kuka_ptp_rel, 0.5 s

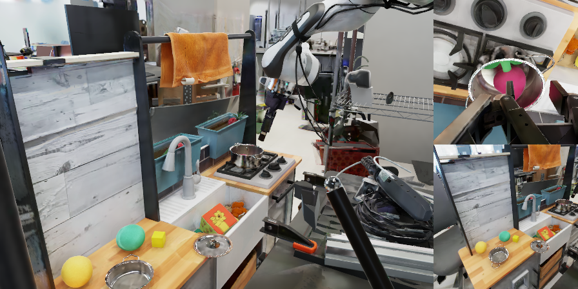R joints -52 54 19 -87 2 147 -62, 619 -396 266, 26 13 -96, -33 94 4, 46. Camera 119 684 638, 51 -80 -32, -84 -54 0

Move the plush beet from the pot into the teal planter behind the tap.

PTP_REL {A1 7.34, A2 1.72, A3 -6.06, A4 6.92, A5 -0.39, A6 -4.58, A7 10.77}
GRIP(46.0)
